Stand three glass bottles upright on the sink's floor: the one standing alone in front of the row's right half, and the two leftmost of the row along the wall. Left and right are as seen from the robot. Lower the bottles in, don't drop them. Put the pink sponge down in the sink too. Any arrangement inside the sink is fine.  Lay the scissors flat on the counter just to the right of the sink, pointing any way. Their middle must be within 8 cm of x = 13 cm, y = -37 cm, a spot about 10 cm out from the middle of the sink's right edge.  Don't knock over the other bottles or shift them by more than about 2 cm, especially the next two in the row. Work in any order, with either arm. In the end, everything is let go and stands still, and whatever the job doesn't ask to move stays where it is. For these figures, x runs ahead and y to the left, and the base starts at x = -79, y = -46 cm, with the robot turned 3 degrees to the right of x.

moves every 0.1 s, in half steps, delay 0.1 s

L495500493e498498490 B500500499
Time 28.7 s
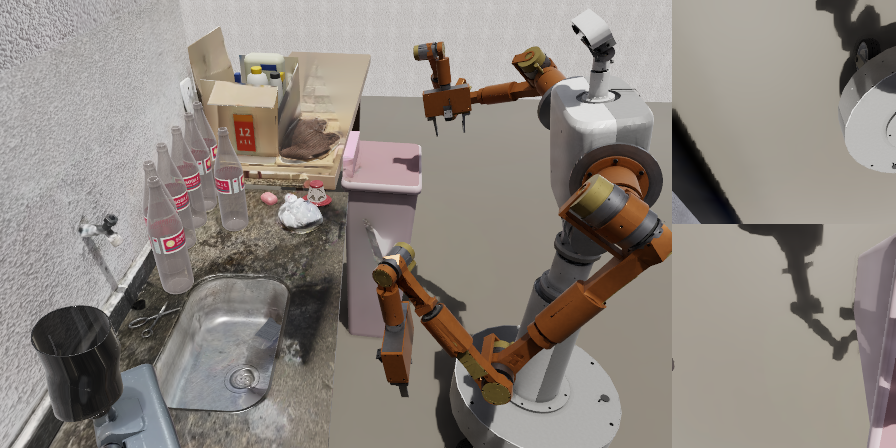C534 R600676654522597492404523517084e611671703 L540725429522597494520501598084e583709415 E500540

R503502504 L479498471499496506500e495492460
R503502504 L461494442499492514500e494482422
L448486414499490518500e492470388
L440474395500490520500e493452361
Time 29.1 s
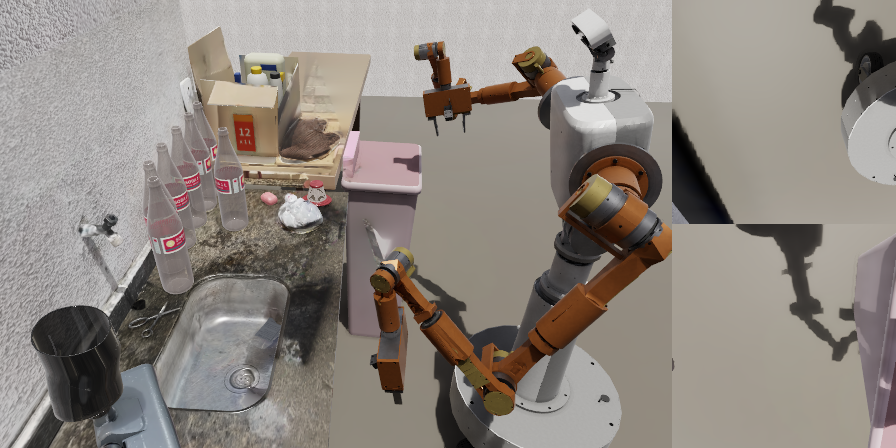C534 R600676654522597492404523517084e611671704 L534724422517598495517502599084e582706404 E500540

L436458384498488523500e495432340
L437442377498486525500e501410331
L441424381498488525500e508388332
L448408392500488524500e513370339
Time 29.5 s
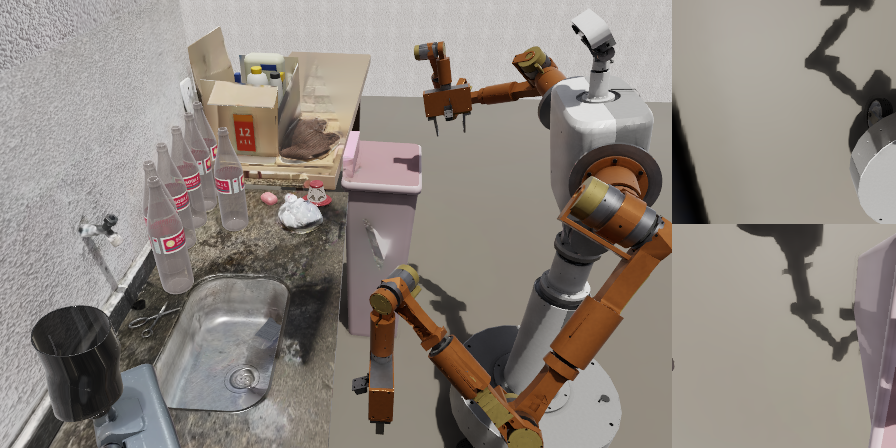C534 R601676654522597492404523517084e611671704 L521714399500600497507503600084e581691373 E500540

L456398406502490522500e518356354
L468392425502492520500e522348376
L475394444501492516500e522348398
L483404460501492514500e520358423
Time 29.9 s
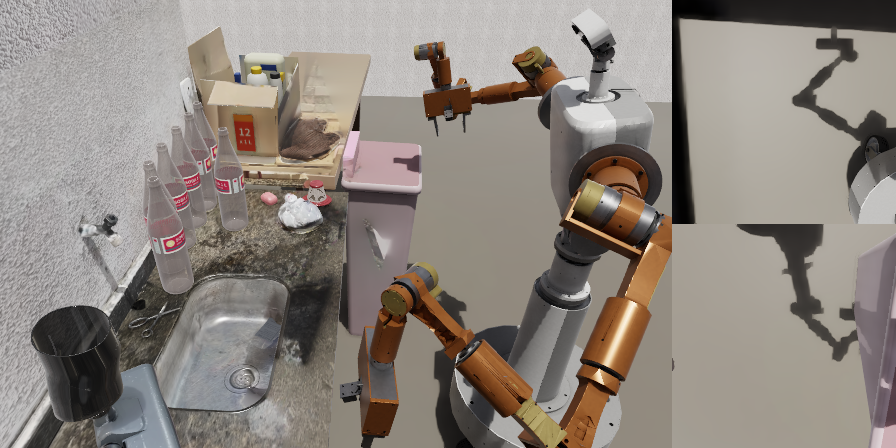C534 R601676654522597492404523517084e611671704 L512693382485599499498501600084e584662345 E500540

L487418476502494512500e520380445
L494438487501496508500e514408465
L497462492e507444480
L498486498e501476494
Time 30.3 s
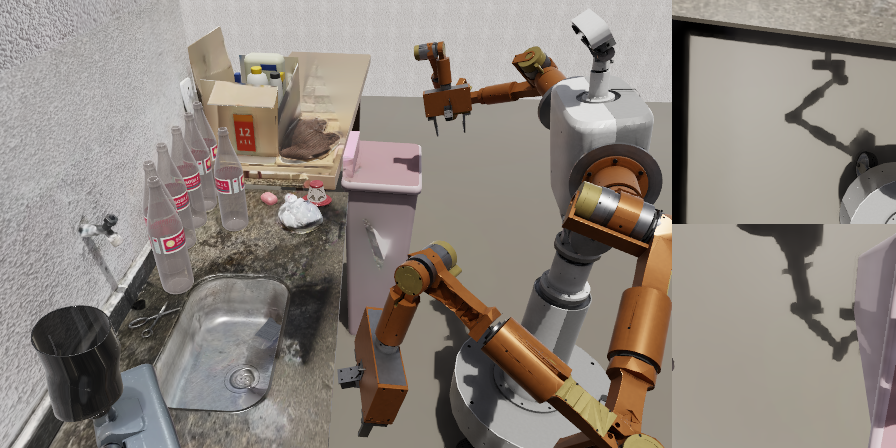C534 R600676654522597492404523517084e611671704 L510678377478598499494500600084e588640334 E500540

hold
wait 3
B505500494
B510499489
B515498484
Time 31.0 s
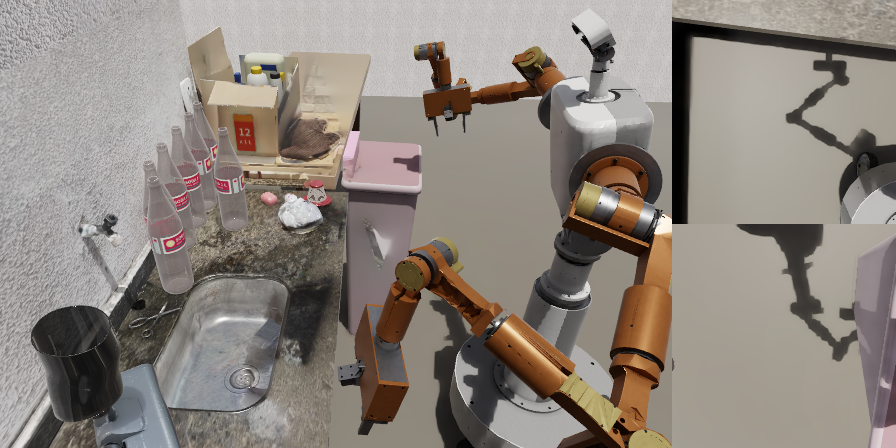C534 R600676654522597492404523517084e611671704 L510677378478598499494500600084e587638333 E500540

B518498482
B519497481
B519497480
B519497480
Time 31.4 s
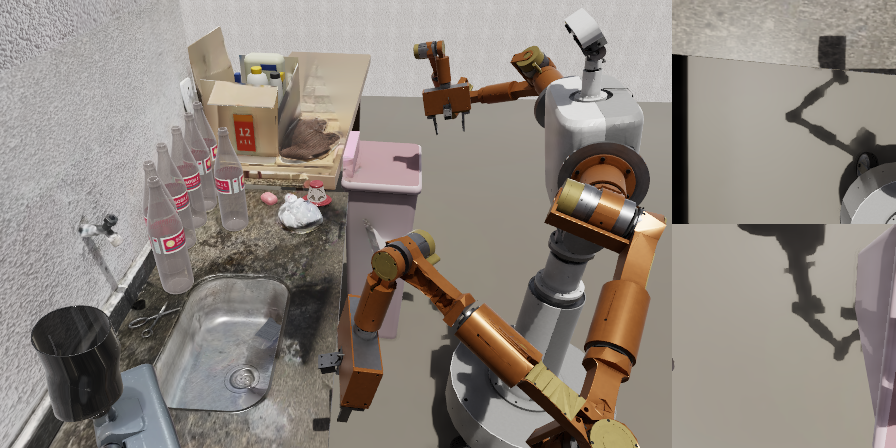C534 R600676657522597491405523520084e613671707 L501677384478598500497500600084e578638337 E500540

B519497480
B519497480
B519497481
B520497481
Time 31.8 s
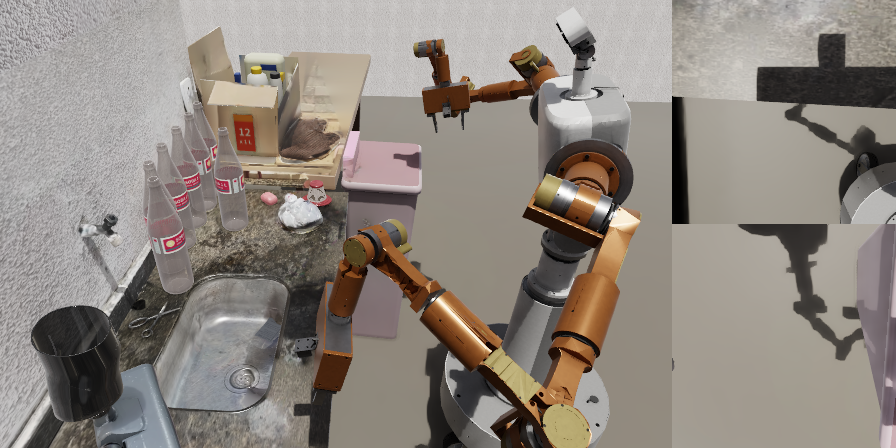C534 R601676661521597490406523523084e615671710 L491677392478598500501500600084e566638342 E500540

B520497481
B520498480
B520498480
B519498480
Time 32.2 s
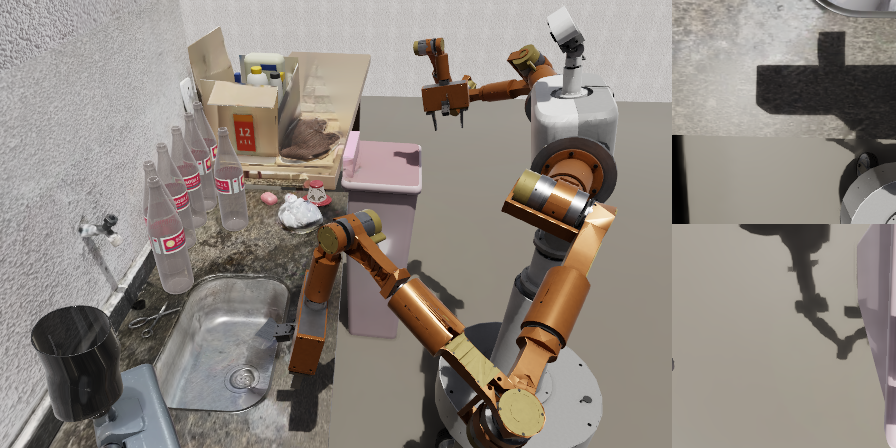C534 R601676665521597489407523527084e616671713 L481677400478598501504500600084e554638348 E500540

B519497480
B519497480
B519497480
B520497481
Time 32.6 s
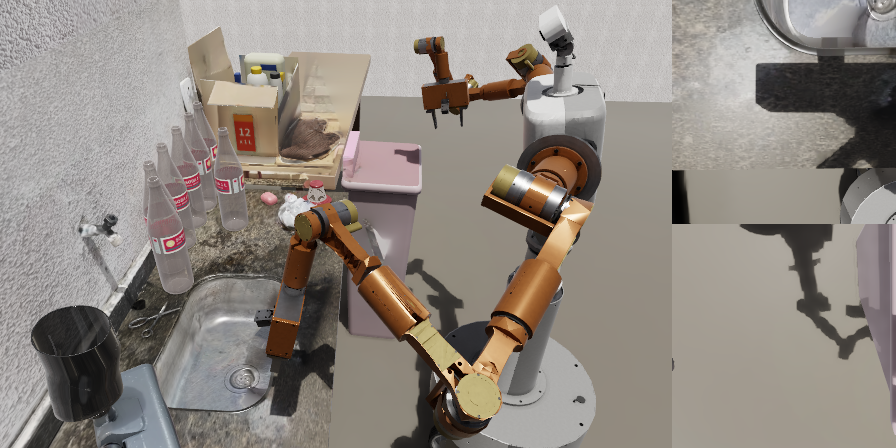C534 R601676669521597489408523530084e619671717 L472677409478598502508500600084e543638353 E500540

B520497480
B520497480
B519497480
B519497480
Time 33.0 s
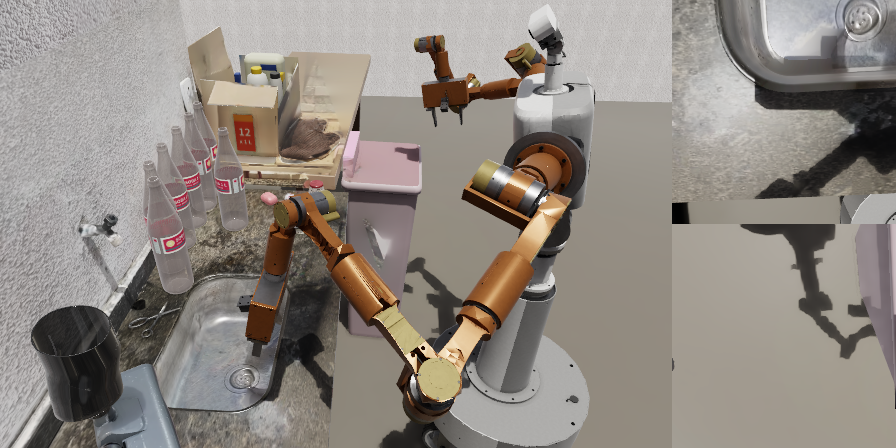C534 R602676673520597488409523534084e621671720 L463677418478598503512500599084e532638360 E500540

B519497481
B519498481
B520498481
B520498480
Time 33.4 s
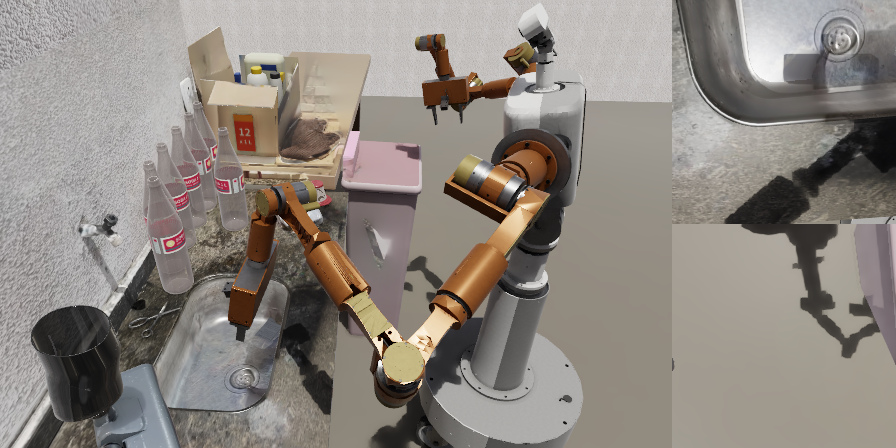C534 R603676677520597487410523537084e624671723 L454677427479598504516500599084e521638367 E500540

B520497480
B520497480
B519497480
B519497480
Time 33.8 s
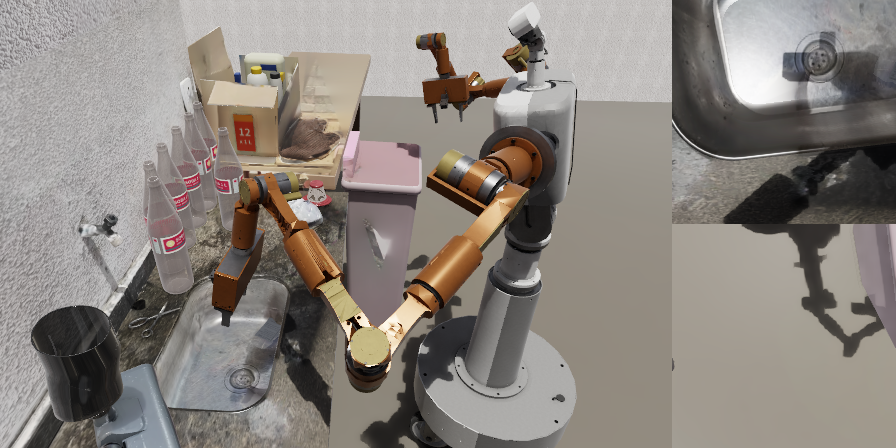C534 R603676681519597486412523540084e626671726 L446677436479598504519500598084e510638374 E500540

B519498480
B519498480
B515498486
B510499491
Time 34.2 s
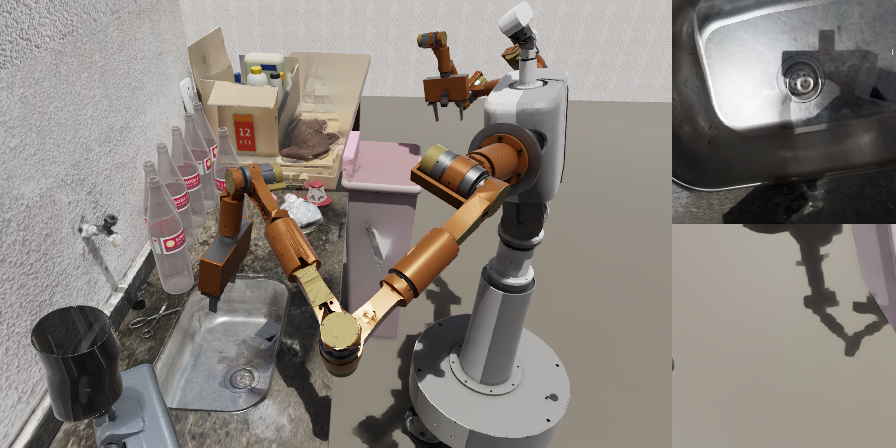C534 R605676685519597486413523544084e629671729 L438677446479598505523500597084e501638381 E500540

B505499495
hold
hold
hold
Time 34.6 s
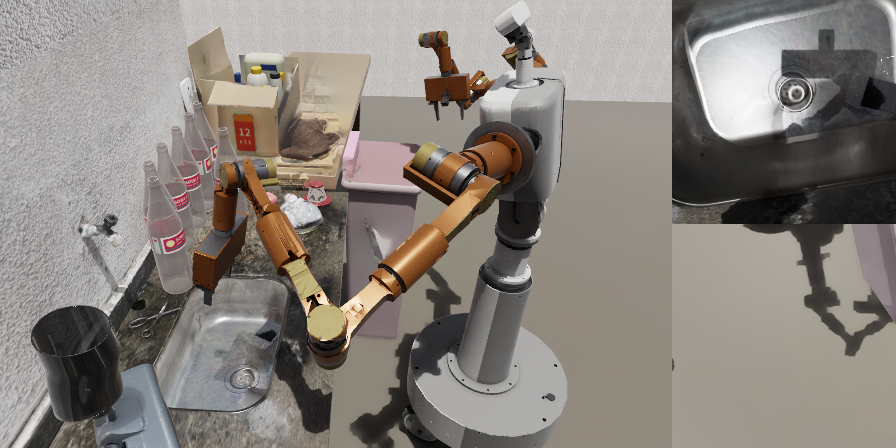C534 R606676686519597485414523545084e631671730 L435677450479598506524500597084e496638384 E501540

hold
E678491
E678491
E636496
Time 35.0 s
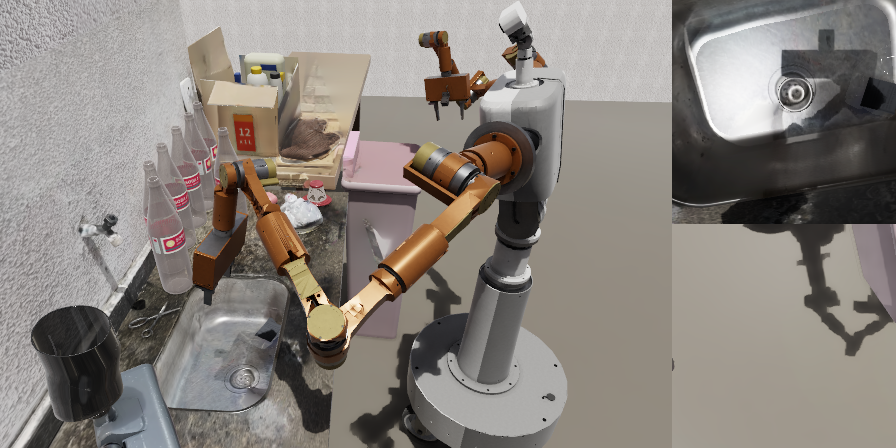C534 R606676686519597485414523545084e631671730 L435677450479598506524500597084e496638384 E512539

E565499
E516499
hold
hold
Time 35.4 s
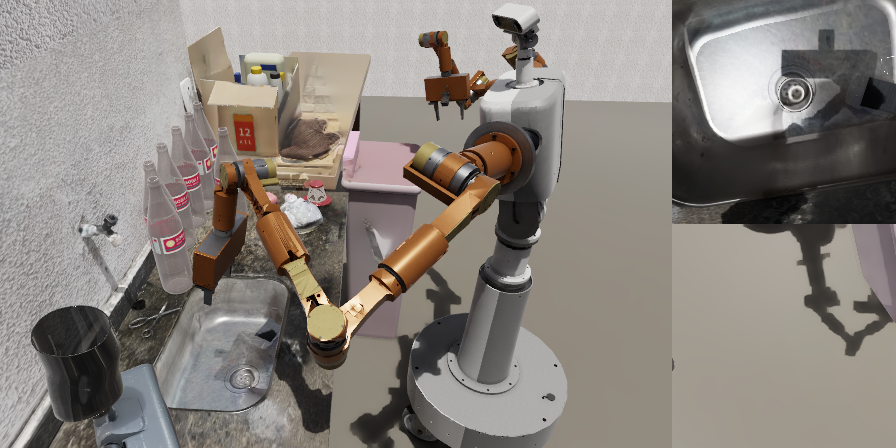C534 R606676686519597485414523545084e631671730 L435677450479598506524500597084e496638384 E535538

L484506500500504500460
L468514502500506502460
L439524507502518504478
L416532508501528506493
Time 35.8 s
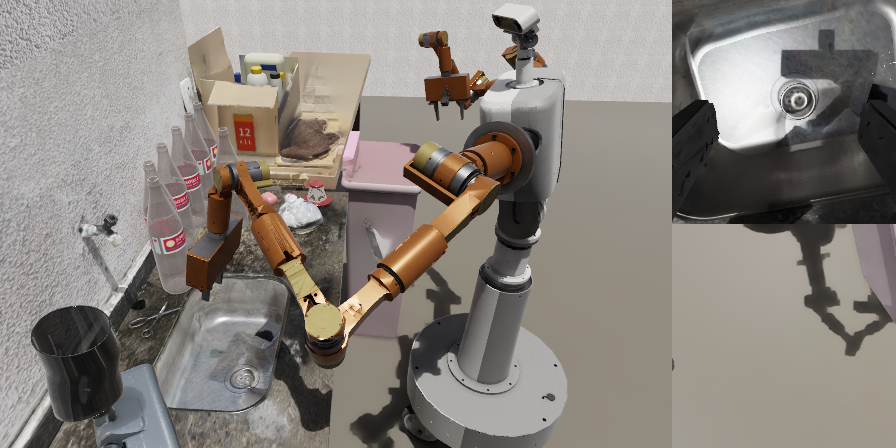C534 R606676686519597485414523545084e631671730 L430679450478597506529500596047e495639385 E535538

L402538510503538510500
L394542511505548513500
L392544511505550513500
L392544511503550512500
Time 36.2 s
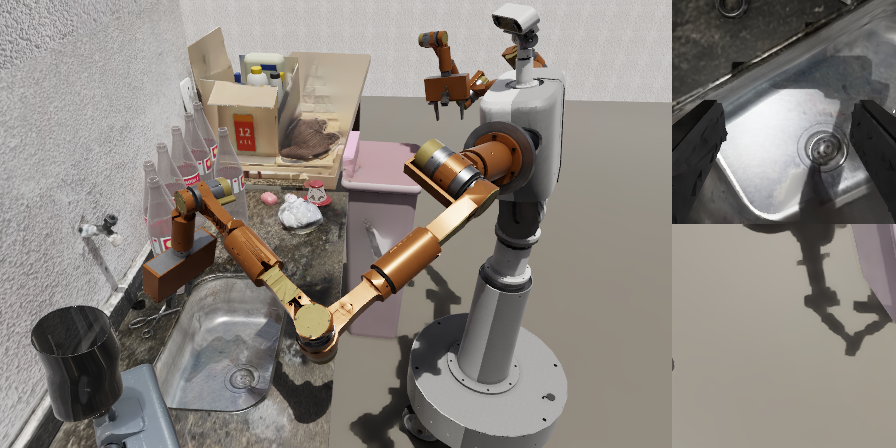C534 R605676686519597485414523545084e630671730 L409687452474595516558502582043e490644391 E535538

L398542510503544512500
L404538512503536510500
L428528509503522506500
L450518510504510502500
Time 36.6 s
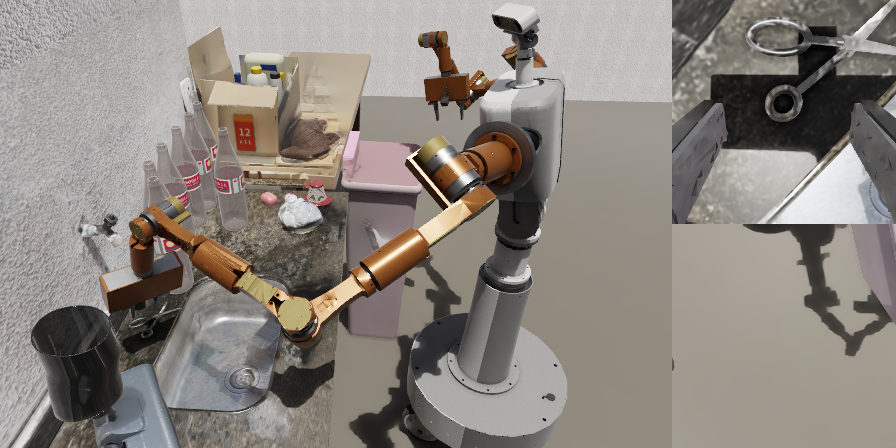C534 R605676686519597485414523545084e630671730 L389696453473593525579507561043e483649401 E535538

L475508505
L494502503
hold
hold
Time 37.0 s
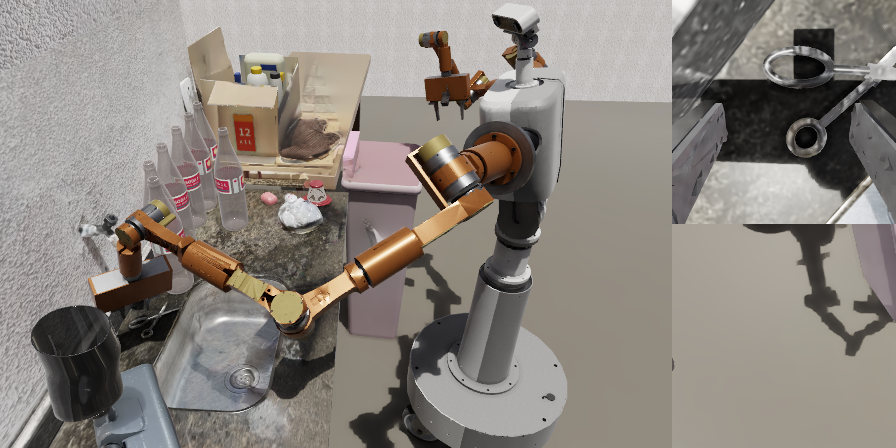C534 R606676686519597485414523545084e631671730 L384698454473593527581506558043e480650406 E535538

hold
L504512497494504497500
L511526493491508495500
L515542492487514492500
L517554490481518490500
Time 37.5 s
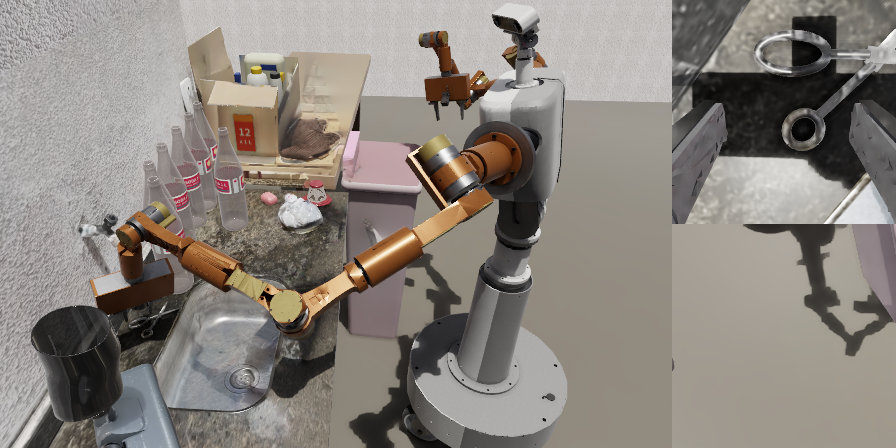C534 R606676686519597485414523545084e631671730 L385702453477594524584507554043e479650407 E535538

L513552495489510493500
L504544498
L502532500
L502524498
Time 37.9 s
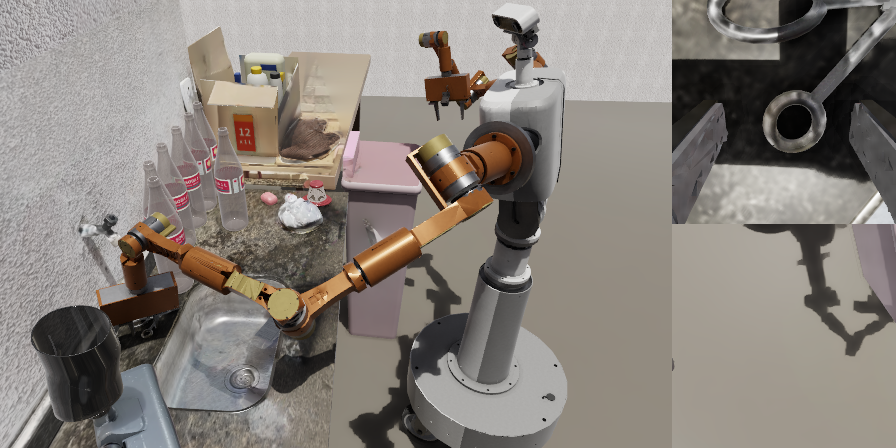C534 R606676686519597485414523545084e631671730 L387712453482597519587507549043e478652410 E535538

L500512500
hold
hold
hold
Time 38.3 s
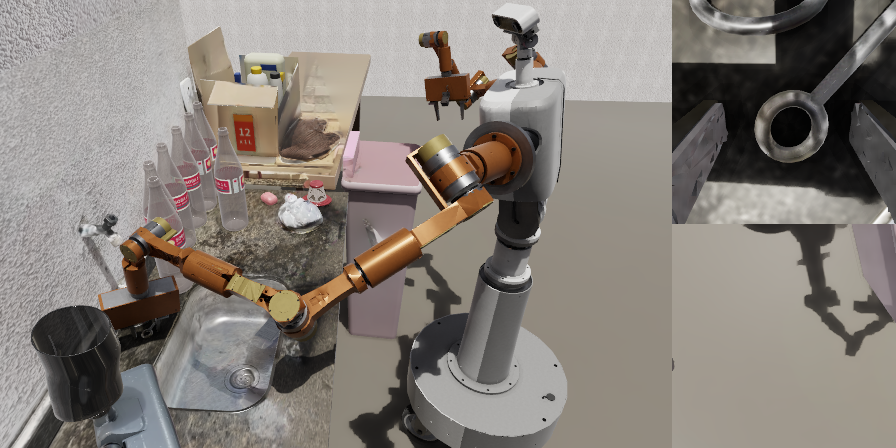C534 R606676686519597485414523545084e631671730 L387714453482597519587507549043e479654410 E535538

L500504500500500500460
L500506498500500500460
L500504498500500500476
L500502500500500500476
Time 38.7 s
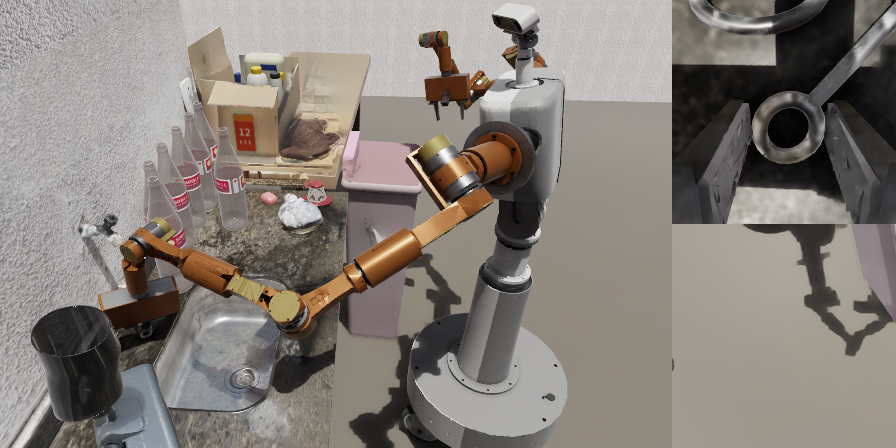C534 R606676686519597485414523545084e631671730 L387714453482596519587507549025e479654410 E535538

L502502500498500500476
hold
hold
hold
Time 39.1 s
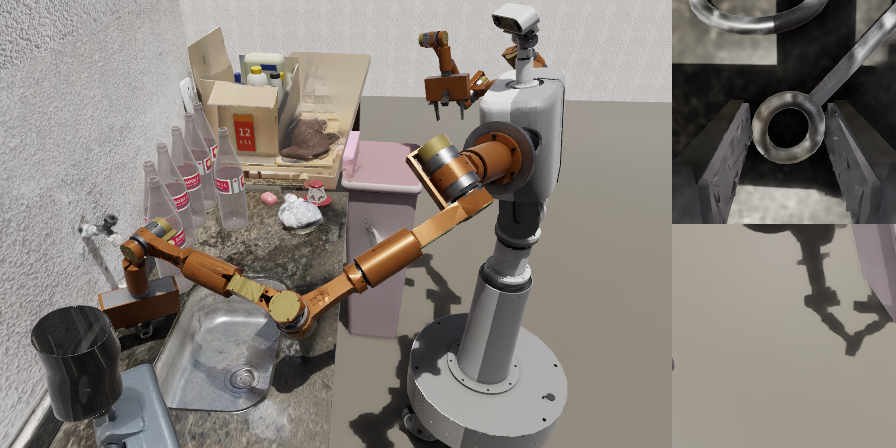C534 R606676686519597485414523545084e631671730 L387714453481596519587507549025e479653410 E535538

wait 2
L502480500
L504462498
L525462497500498500490
L543466495
L565490496500492500490
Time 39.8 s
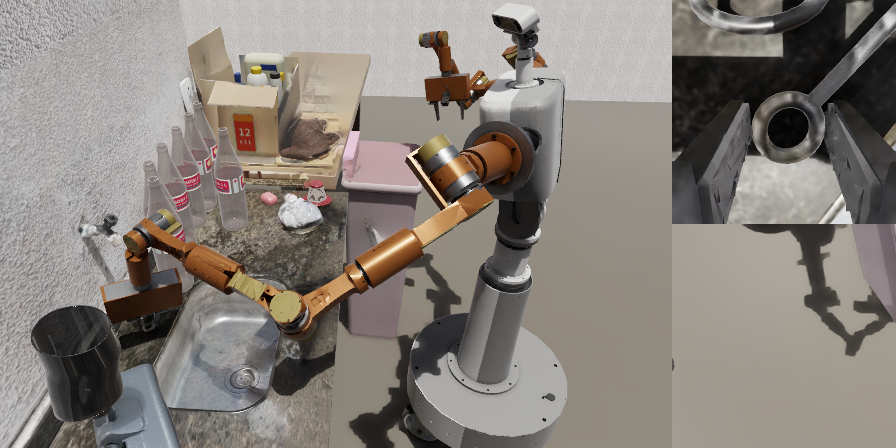C534 R606676686519597485414523545084e631671730 L391708453482597518587507548025e481652407 E535538

L579508499500488500490
L589512533498484500490
L593508565498480500490
L586500591500484500490
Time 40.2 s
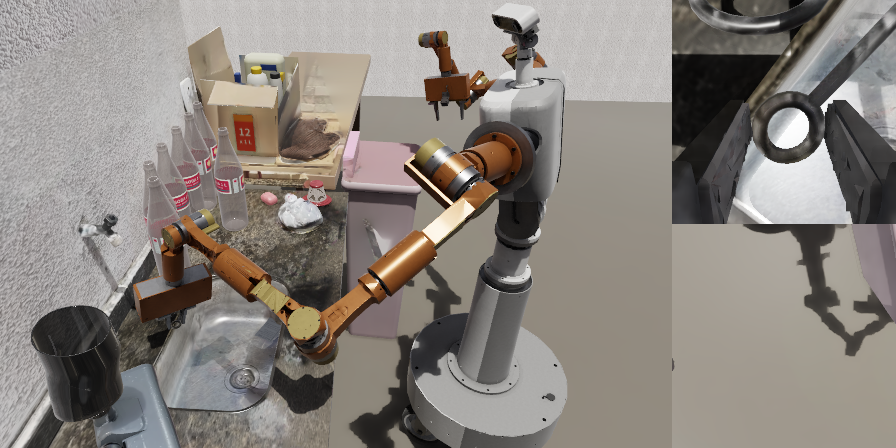C534 R605676686519597485414523545084e630671730 L407708457479597516581508559025e488652398 E535538

L578496600500486500490
L569488611500484500490
L564486615500484500490
L564484617502484502490
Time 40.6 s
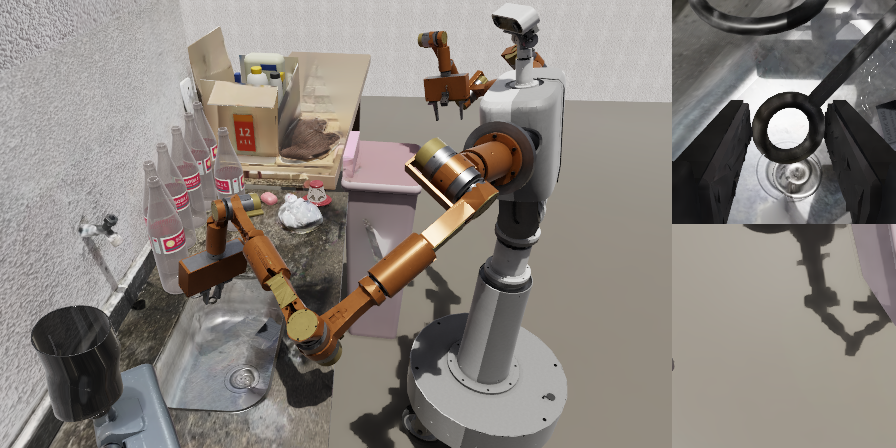C534 R605676686519597485414523545084e630671730 L424707477478597512572508569025e487658403 E535538

L564486617502482502490
L564486617500484500490
L564484619500488500490
L555500606500490500490
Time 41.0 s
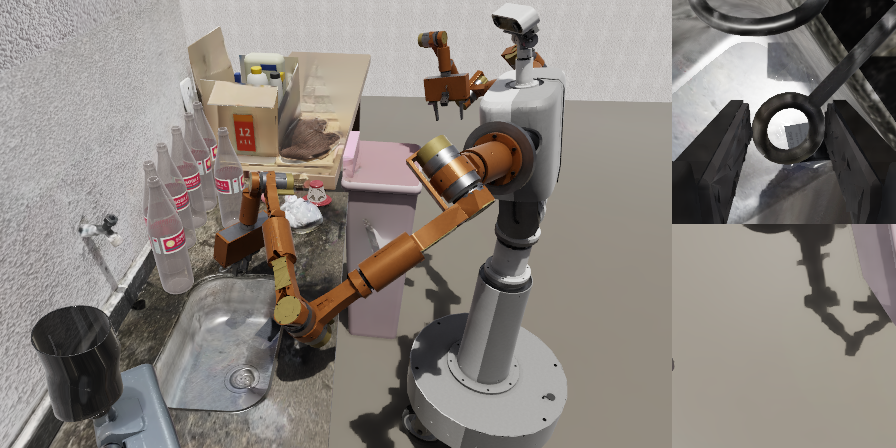C534 R605676686519597485414523545084e630671730 L438705501476597509562508578025e480666421 E535538

L547516591502492500490
L529536556
L517552526
L507544509
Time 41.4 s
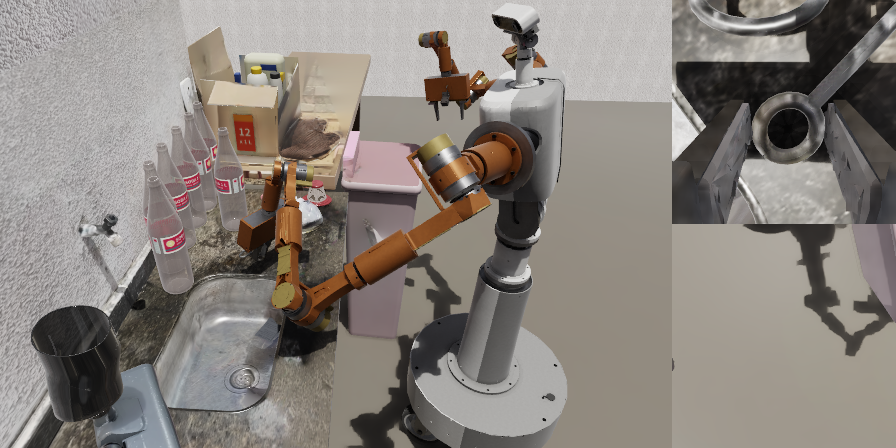C534 R606676686519597485414523545084e631671730 L446709518476597509559507581025e478673436 E535538

L504532500
L502516500
L500504500
hold
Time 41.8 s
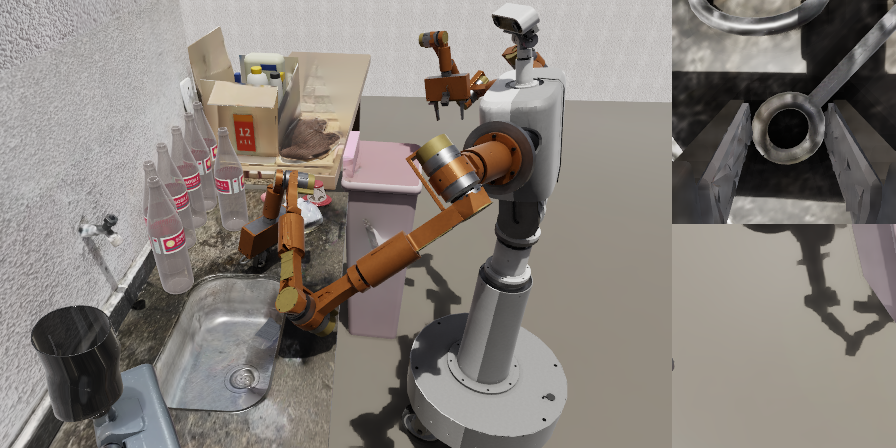C534 R606676686519597485414523545084e631671730 L446714518475596509558508581025e479675436 E535538

hold
L500500498498500500536
L500500498500500500536
L502502500500500500526
L500500500500500500500 B500500500
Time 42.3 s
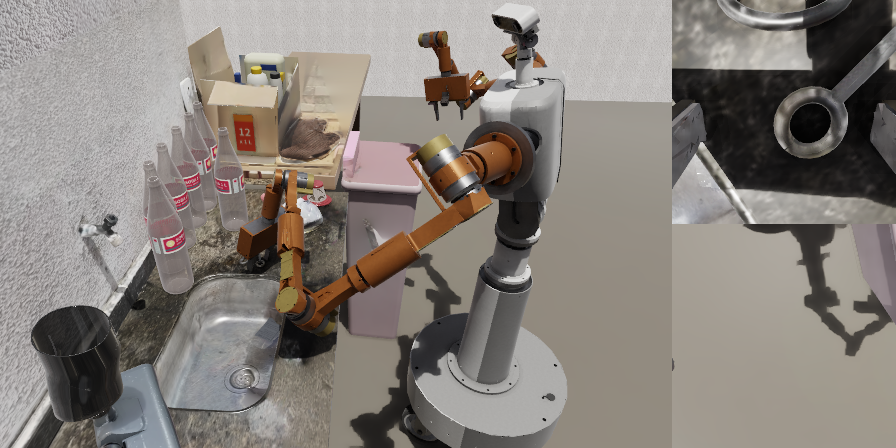C534 R605676686519597485414523545084e630671730 L445713517474596507558509581059e479675435 E535538

L500500500500500500500
L505506505
L504502502
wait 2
L502482502
L502460502
L495426511
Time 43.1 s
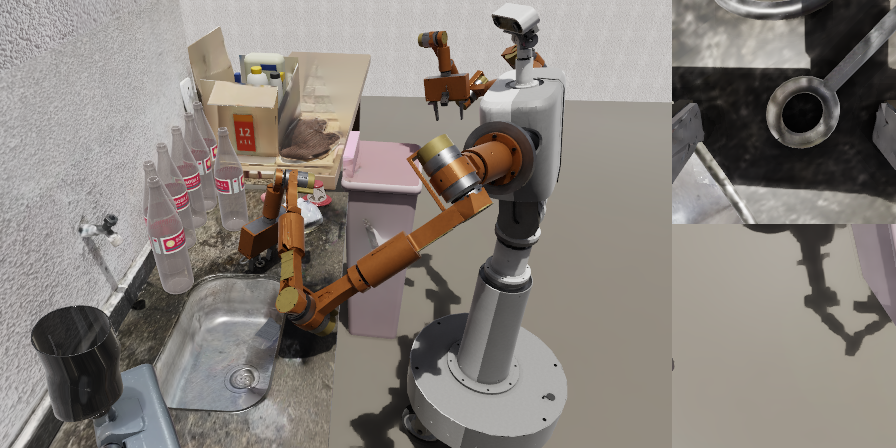C534 R605676686519597485414523545084e630671730 L446712517475597507558509581060e479674437 E535538

L490398519
L479382540504500502500
L471382555
L468382566506502501500
